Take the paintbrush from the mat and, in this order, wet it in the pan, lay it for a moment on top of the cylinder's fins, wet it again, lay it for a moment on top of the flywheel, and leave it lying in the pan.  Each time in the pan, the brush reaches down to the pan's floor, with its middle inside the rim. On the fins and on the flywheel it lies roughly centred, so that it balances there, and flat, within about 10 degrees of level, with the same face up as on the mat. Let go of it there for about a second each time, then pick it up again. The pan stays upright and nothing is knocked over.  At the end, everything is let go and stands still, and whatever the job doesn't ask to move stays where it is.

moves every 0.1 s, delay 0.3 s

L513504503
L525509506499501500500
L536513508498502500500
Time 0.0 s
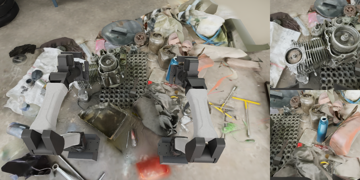C560 R553677373503568573600501495073 L418676378501566575600500499073

L538519510496500501500
L535524512494498501494
L534524512495496502494
L533520513496496502500
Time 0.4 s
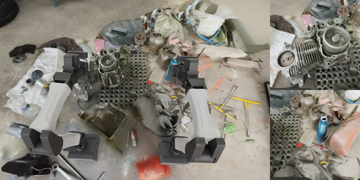C560 R553677373503568573600501495073 L428676379506566575600499492073

L534517513497496502500
L534516515498496501500
L535518514498496502500
L535520513497497502495
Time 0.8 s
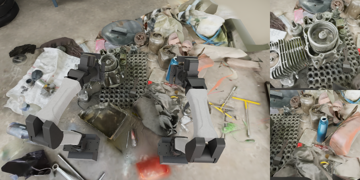C560 R553677373503568573600501495073 L441682381507570571599500490067

L535521513497497502495
L535522514497497502495
L534523514497497502500
L534524515497497502500
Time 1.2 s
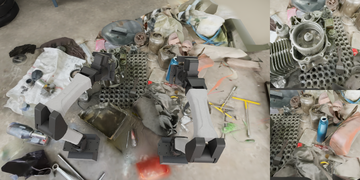C560 R553677373503568573600501495073 L454686385508571570599501488059

L534526515497498502500
L533528516497498502500
L532530517497498503500
L530533518497498503500
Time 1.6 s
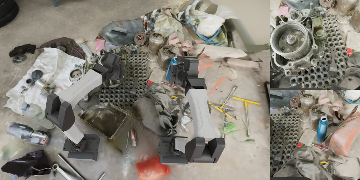C560 R553677373503568573600501495073 L466691389509573568599501487060

L529534519497499503500
L527536519497499503495
L526537520497499503495
L524539521497499503500
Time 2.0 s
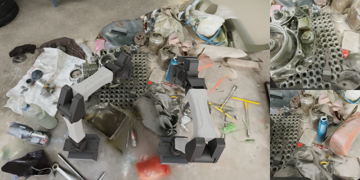C560 R553677373503568573600501495073 L477698394509574566599501485060

L523541521496500503500
L521543521496500503500
L519544521496500503500
L519546520496501503500
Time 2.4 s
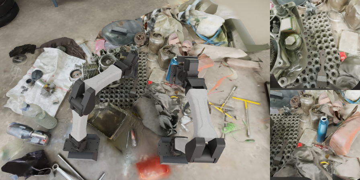C560 R553677373503568573600501495073 L486706401509576565599502484054

L519547520496501503500
L518548519495502503500
L517550518495502503500
L512553515494503503500
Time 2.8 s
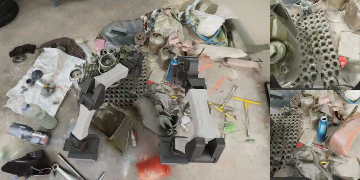C560 R553677373503568573600501495073 L492716410508577564599503484054

L508556511493503504500
L503560509492504505500
L500562508492504505500
L495551502492503505500
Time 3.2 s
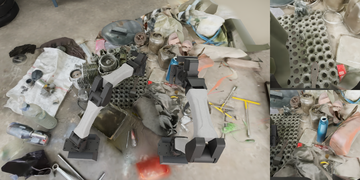C560 R553677373503568573600501495073 L498726418509576565599502484054

L489548500492502504500
L487544500493502504500
L489543502494502503500
L491539501495502503500
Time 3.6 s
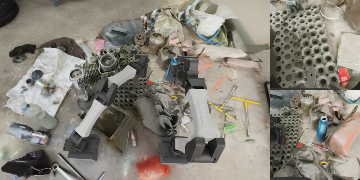C560 R553677373503568573600501495073 L500737421509578562598504481054

L492539500495502502500
L493536499495502502500
L494534500496502501500
L493534500496502502500
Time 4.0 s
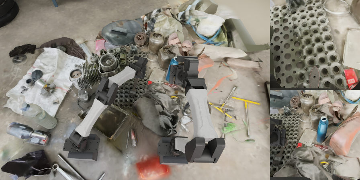C560 R553677373503568573600501495073 L498742423508579561598505481054

L493533499496502502500
L492533499495502502500
L493533498495502502500
L493532498495502502500
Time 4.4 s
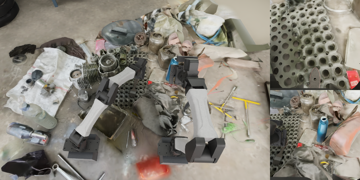C560 R553677373503568573600501495073 L498745424508579561598504481054

L493530497496502502500
L493527496496501502500
L494526495496501502500
L493526494495501502500
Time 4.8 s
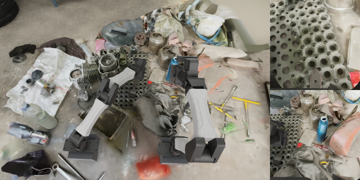C560 R553677373503568573600501495073 L497748425509579561598504480054

L493526493495501503500
L493526493495501503500
L493524493495501503500
L494517495496501502500
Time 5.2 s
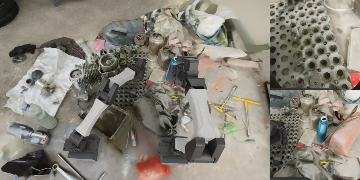C560 R553677373503568573600501495073 L498748426509579561598504480054

L497507497
hold
L500497499
L501497499
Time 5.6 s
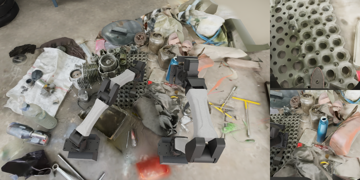C560 R553677373503568573600501495073 L496755424508581558598505479054

L501497499
L501497499
L500497499
L500497499
L500497499
L500497499
L501497499
L501503500500500500496
L501509500
L501514500500500499495
L501519501
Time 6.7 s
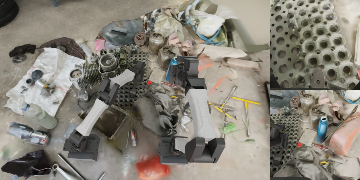C560 R553677373503568573600501495073 L495755424508582557598506479054

L501523500
L501526501
L500525500
L500522500
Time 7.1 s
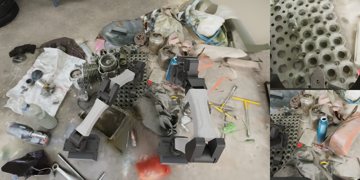C560 R553677373503568573600501495073 L496756424508582557598505479049

L500516501
L501513501
L501513501501500500460
L501513501501500500460
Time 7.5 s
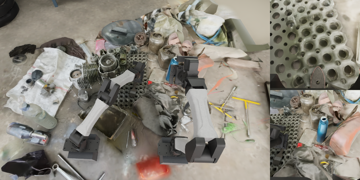C560 R553677373503568573600501495073 L495758424508582557598505479049

L500512501501500500466
L501513501501499499475
L501513501501500499475
L501513501501500499475
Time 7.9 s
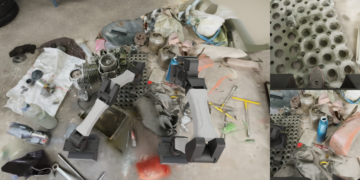C560 R553677373503568573600501495073 L495758424508582557598505479026

L501498497
L502483493
L504460490
L505438487
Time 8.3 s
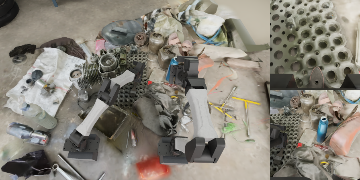C560 R553677373503568573600501495073 L496758425509581558598505479026

L504421479499498501490
L505424483
L505416481503496498490
L496430475503492499490
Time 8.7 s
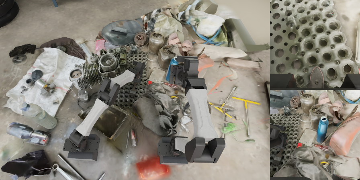C560 R553677373503568573600501495073 L495755422507583555597506478026

L486444464501489500490
L479457459502487501490
L480463460504486500490
L482465466507485499490
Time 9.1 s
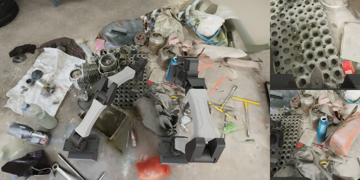C560 R553677373503568573600501495073 L497739415508582556598504481026

L485462472510484497490
L484461475511484496490
L482461476512483495490
L479463478512482495490
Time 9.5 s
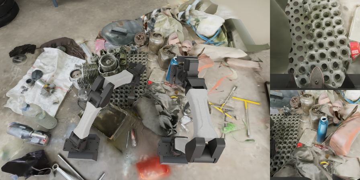C560 R553677373503568573600501495073 L488738399498585553599508490026

L477466478512482496490
L475469479512481497490
L473471479511481497490
L470472480511481497490
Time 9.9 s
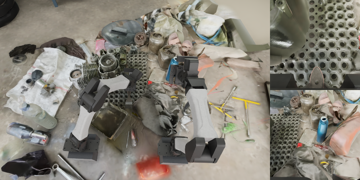C560 R553677373503568573600501495073 L481735388492583555600507504026

L468473481511480497490
L467475482511480497490
L466477484511480498490
L463479484511480498490
